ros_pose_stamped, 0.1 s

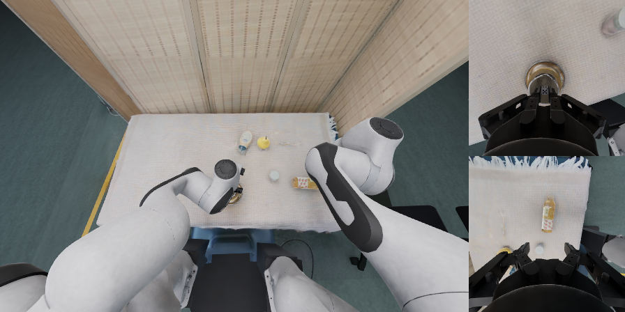R 430 -335 256, 0 1 -100, -100 -9 0, 78. L 364 25 103, 0 0 -100, -33 -95 0, 15. Camera 223 -11 875, 38 3 -92, 5 -100 -1
right_pose: {position: {x: 0.4302, y: -0.3352, z: 0.2555}, orientation: {x: -0.739, y: 0.673, z: 0.003, w: 0.002}}
right_gripper: {position: 0.0781}
left_pose: {position: {x: 0.3635, y: 0.0250, z: 0.1029}, orientation: {x: 0.986, y: -0.165, z: -0.001, w: 0.001}}
left_gripper: {position: 0.0152}

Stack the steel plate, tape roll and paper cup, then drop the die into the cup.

right_pose: {position: {x: 0.4301, y: -0.3353, z: 0.2553}, orientation: {x: -0.739, y: 0.673, z: 0.003, w: 0.002}}
right_gripper: {position: 0.0784}
left_pose: {position: {x: 0.3644, y: 0.0251, z: 0.0936}, orientation: {x: 0.986, y: -0.164, z: -0.001, w: -0.001}}
left_gripper: {position: 0.0000}
